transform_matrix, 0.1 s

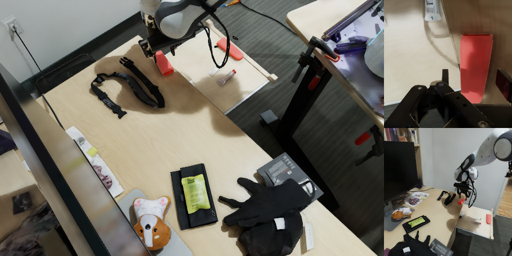R 592 -383 42, -1 0 -100, 100 -2 -1, 62. Camera 808 257 832, -20 -40 -89, -89 46 0
matrix: 0.018 1.000 -0.014 0.592 1.000 -0.018 -0.001 -0.383 -0.001 -0.014 -1.000 0.042; gripper: 0.062

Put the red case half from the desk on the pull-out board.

matrix: 0.016 1.000 -0.005 0.598 1.000 -0.016 0.001 -0.387 0.001 -0.006 -1.000 0.026
